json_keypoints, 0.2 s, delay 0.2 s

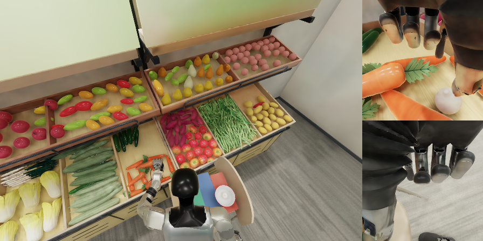R -48 -278 147, 27 54 -80, -2 83 56, 72, tips -17 -65 142, -16 -158 135, 5 -90 99, 16 -92 90, 31 -99 81. L 370 186 314, 16 1 -99, 98 10 16, 50, tips -20 75 139, -19 140 134, -3 95 93, 11 100 86, 25 101 78. Camera -73 7 1411, 63 1 -78, -3 -100 -3
{"right": {"points": [-80.6, -343.0, 243.0, -47.6, -316.2, 121.7, -49.3, -239.8, 173.0], "thumb": [-16.7, -65.0, 142.1], "index": [-16.3, -158.0, 135.3], "middle": [4.6, -90.3, 98.5], "ring": [16.3, -92.1, 90.1], "little": [31.3, -98.5, 80.6]}, "left": {"points": [350.3, 184.3, 432.7, 404.1, 189.2, 319.9, 335.1, 182.2, 308.6], "thumb": [-19.5, 75.4, 138.8], "index": [-18.8, 140.2, 134.3], "middle": [-3.0, 95.3, 93.0], "ring": [11.0, 99.6, 86.4], "little": [25.4, 100.9, 77.9]}}

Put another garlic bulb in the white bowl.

{"right": {"points": [-80.5, -343.1, 243.1, -47.5, -316.3, 121.8, -49.2, -240.0, 173.1]}, "left": {"points": [359.0, 182.8, 389.4, 414.8, 187.9, 276.9, 341.3, 180.2, 265.0], "thumb": [-19.2, 76.1, 138.7], "index": [-18.6, 139.4, 134.3]}}
